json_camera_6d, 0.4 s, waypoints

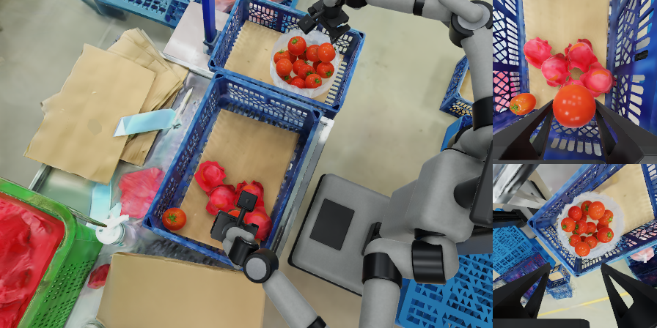R 250 -419 1250, 1 36 93, -54 -78 31, 85. L -29 160 1067, 2 -13 99, 93 38 3, 64. Camera 1448, 0 -25 -97
{"right": {"position": [0.250, -0.419, 1.250], "rotation": [-0.841, 0.509, -0.187, -0.542, -0.781, 0.311], "gripper": 0.085}, "left": {"position": [-0.029, 0.160, 1.067], "rotation": [0.376, -0.918, -0.126, 0.926, 0.376, 0.032], "gripper": 0.064}}

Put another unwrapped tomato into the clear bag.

{"right": {"position": [0.188, -0.339, 1.167], "rotation": [-0.825, 0.381, -0.417, -0.552, -0.700, 0.453], "gripper": 0.086}, "left": {"position": [-0.019, 0.104, 1.049], "rotation": [0.587, -0.641, -0.494, 0.809, 0.458, 0.368], "gripper": 0.061}}
